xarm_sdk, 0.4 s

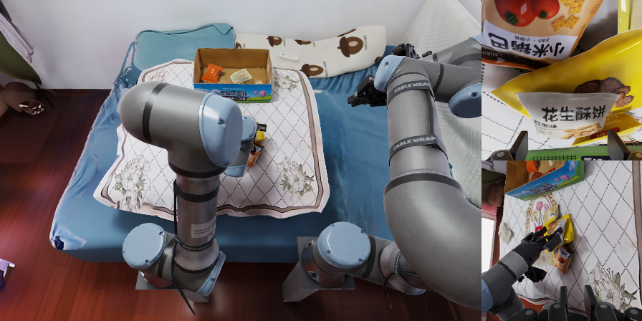R 388 -330 330, 22 65 -73, 1 -75 -66, 20. L 520 -22 60, 65 -6 -76, 14 99 4, 77. Camera -192 -9 931, 53 2 -85, 0 -100 -2
right.set_servo_cartesian([387.6, -329.8, 329.6, -137.5, -10.1, -8.2])
right.set_gripper_position(196)
left.set_servo_cartesian([520.2, -21.9, 60.0, 177.3, 40.8, 170.4])
left.set_gripper_position(746)

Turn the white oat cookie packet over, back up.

right.set_gripper_position(198)
left.set_servo_cartesian([519.6, -21.1, 54.5, 177.3, 40.8, 170.3])
left.set_gripper_position(749)
